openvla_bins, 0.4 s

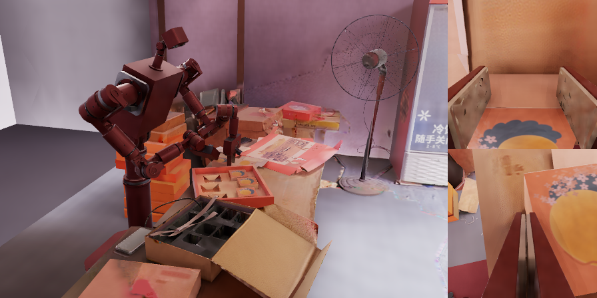R -60 54 2172, 38 41 83, 85 20 -49, 0. L 37 69 2144, -6 93 36, -38 31 -87, 45. Camera 846, 0 -94 -34

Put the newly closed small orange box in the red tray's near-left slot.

128 118 125 128 128 128 0 128 118 125 128 127 128 152
